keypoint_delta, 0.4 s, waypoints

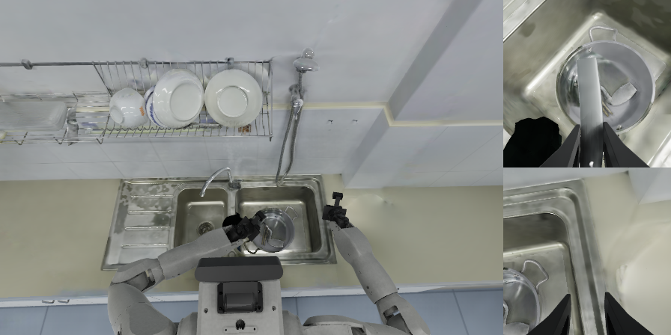R 418 1340 508, 10 77 63, 99 0 -15, 27. L 54 1378 434, 47 76 46, 66 4 -75, 19. Camera 1518, 2 88 48, 100 -2 0

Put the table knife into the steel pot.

R500501499494500501503500500 L511500511486499516510501488
